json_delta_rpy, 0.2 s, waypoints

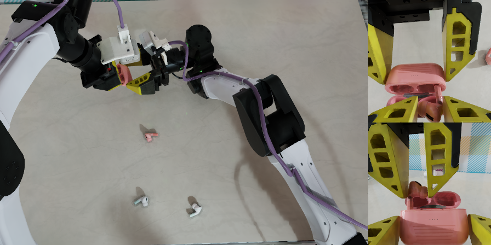R 442 120 98, -31 95 4, 95 31 -3, 60. L 420 143 125, 11 -38 -92, -97 -26 -1, 21. Camera -10 -6 795, 42 -1 -91, -4 -100 -1

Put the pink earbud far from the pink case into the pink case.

{"right": {"position": {"x": -0.2, "y": -0.1, "z": 0.0}, "rotation": {"roll": 0.0, "pitch": 0.2, "yaw": -0.7}, "grip": 0.49}, "left": {"position": {"x": 0.1, "y": -0.4, "z": -2.1}, "rotation": {"roll": -0.2, "pitch": 0.0, "yaw": 0.5}, "grip": 0.20}}
